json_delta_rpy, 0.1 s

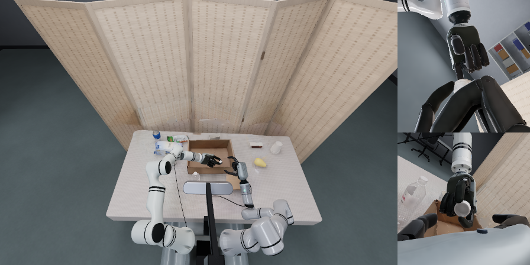R 422 -124 266, 35 93 -10, 77 -23 60, 76, tips -3 89 131, -12 149 143, -18 80 87, -32 84 75, -49 86 65. L 435 -83 254, -27 -92 29, 61 -40 -69, 26, tips 16 95 116, 41 119 142, 31 82 79, 47 86 69, 60 82 57. Camera -82 24 1229, 62 4 -78, 5 -100 -1

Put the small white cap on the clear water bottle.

{"right": {"position": {"x": -1.4, "y": 5.8, "z": -4.0}, "rotation": {"roll": 0.0, "pitch": 2.0, "yaw": -0.2}, "grip": 0.83}, "left": {"position": {"x": -1.5, "y": 4.2, "z": -0.6}, "rotation": {"roll": 2.6, "pitch": -3.2, "yaw": -1.8}, "grip": 0.00}}
